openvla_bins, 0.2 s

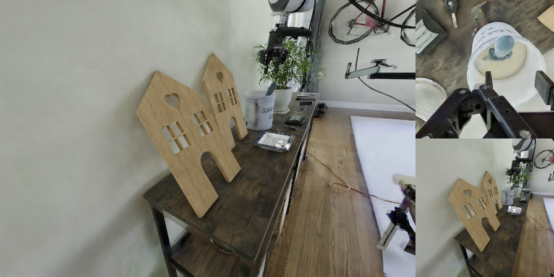R 302 -318 810, -1 86 51, -96 14 -26, 53. Camera 363, -6 -90 -42

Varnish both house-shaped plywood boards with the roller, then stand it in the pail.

136 118 102 128 128 128 205
